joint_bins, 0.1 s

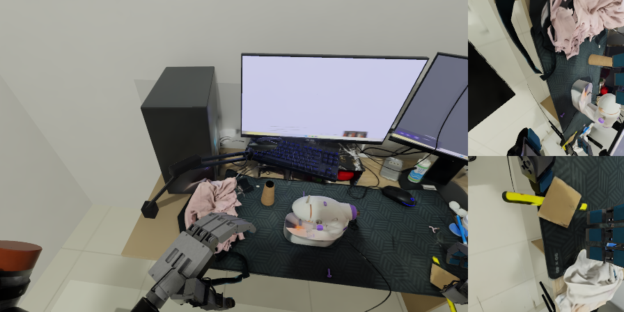R joints 79 -37 30 87 -78 -79 -46, 362 -624 41, 1 -12 -99, -58 80 -11, 83, tips -102 -50 144, -127 -151 145, -98 -166 142, -72 -185 139. L joints -121 -86 13 105 70 -70 72, 344 23 155, 0 -42 -91, 99 -10 5, 145, tips -105 36 147, -158 206 126, -127 222 126, -95 235 127. Torso joints 525. Base. Camera 128 1 744, 75 1 -66, 0 -100 -1

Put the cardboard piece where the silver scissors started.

128 128 129 131 131 128 124 151 128 128 128 128 128 128 128 128 128 128 128 128 128 128 128 128 128 128 128 254 128 128 128 128 128 128 128 128 128 128 128 128 128 128 128 128
